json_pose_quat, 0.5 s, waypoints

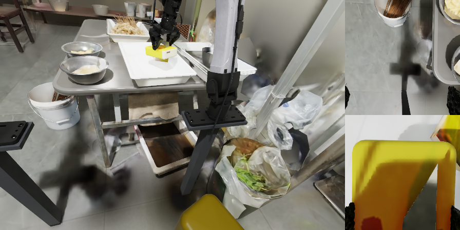R 395 -205 107, 20 13 -97, 54 -84 0, 85. L 271 358 312, 45 0 -90, 2 -100 1, 94. Camera -334 -31 342, 71 -28 -64, -26 -96 13
{"right": {"position": [0.395, -0.205, 0.107], "rotation": [0.034, -0.952, -0.280, -0.114], "gripper": 0.085}, "left": {"position": [0.271, 0.358, 0.312], "rotation": [0.002, 0.973, 0.013, 0.229], "gripper": 0.094}}

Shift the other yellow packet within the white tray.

{"right": {"position": [0.385, -0.212, 0.098], "rotation": [0.025, -0.957, -0.277, -0.085], "gripper": 0.079}}
